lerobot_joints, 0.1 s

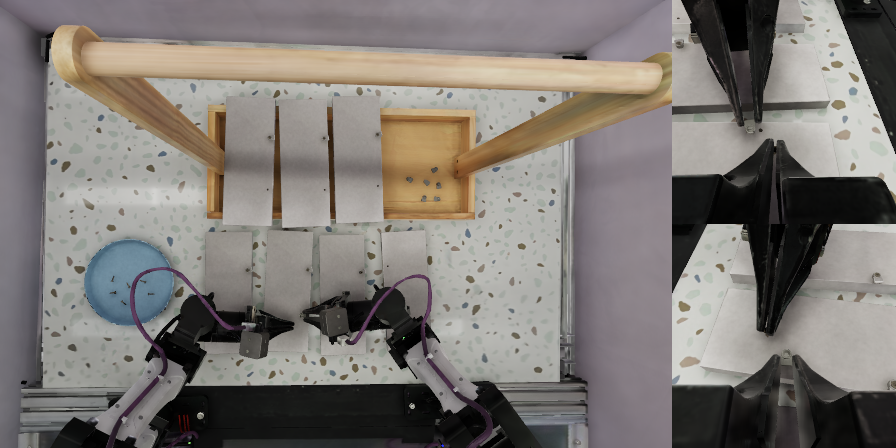R joints 33 102 25 51 -60 -22, 199 -7 49, -9 97 -22, 100 9 -2, 9. L joints -29 98 20 47 65 22, 180 35 51, -12 -97 -21, -99 10 11, 4. Camera 378 -20 900, 1 -6 -100, -2 -100 5
{"right_j1.pos": 32.8, "right_j2.pos": 102.5, "right_j3.pos": 25.2, "right_j4.pos": 51.4, "right_j5.pos": -59.8, "right_j6.pos": -22.1, "right_grip.pos": 11, "left_j1.pos": -28.6, "left_j2.pos": 97.7, "left_j3.pos": 20.5, "left_j4.pos": 46.6, "left_j5.pos": 65.0, "left_j6.pos": 22.1, "left_grip.pos": 5}

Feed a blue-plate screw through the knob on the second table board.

{"right_j1.pos": 32.8, "right_j2.pos": 103.2, "right_j3.pos": 23.4, "right_j4.pos": 52.0, "right_j5.pos": -59.8, "right_j6.pos": -23.4, "right_grip.pos": 6, "left_j1.pos": -28.6, "left_j2.pos": 97.2, "left_j3.pos": 21.4, "left_j4.pos": 48.0, "left_j5.pos": 63.4, "left_j6.pos": 21.8, "left_grip.pos": 0}
